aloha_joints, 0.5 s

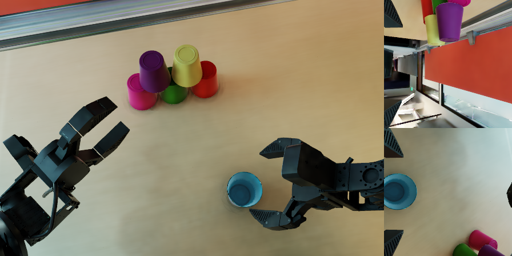R joints -50 -86 59 -158 -89 49 -13, 255 -107 142, 25 52 -82, 90 -44 0, 108. L joints 93 98 57 -131 151 -4 -29, 423 107 233, 57 -82 0, 0 0 100, 107. Camera 159 38 771, 35 -7 -93, -21 -98 0
[1.621, 1.703, 0.991, -2.278, 2.641, -0.067, -0.508, 0.99, -0.879, -1.500, 1.035, -2.757, -1.561, 0.860, -0.229, 1.00]

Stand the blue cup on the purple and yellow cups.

[1.621, 1.703, 0.991, -2.278, 2.641, -0.067, -0.508, 1.00, -0.852, -1.509, 1.059, -2.760, -1.505, 0.841, -0.211, 1.00]
